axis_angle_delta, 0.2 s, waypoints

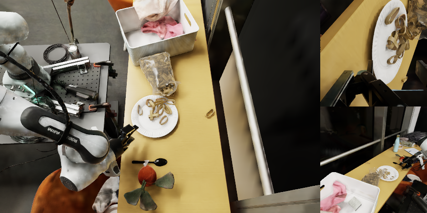R 500 -269 76, 49 69 -53, 31 43 85, 67. Camera 618 -590 956, 0 46 -89, 100 0 0

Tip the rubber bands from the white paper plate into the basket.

position: 0.5 -0.2 -2.6; rotation: -0.96 0.27 0.11 0.7; gripper: 2.7
